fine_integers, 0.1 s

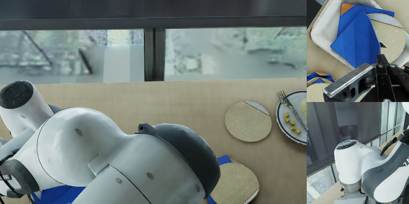R 506 434 101, 3 -2 -100, 73 69 1, 2. Camera -10 190 1211, 53 0 -85, -1 -100 0
50647,43382,10052,12304,28523,-61,172

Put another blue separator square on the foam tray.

51615,44661,8732,12699,28763,-31,39
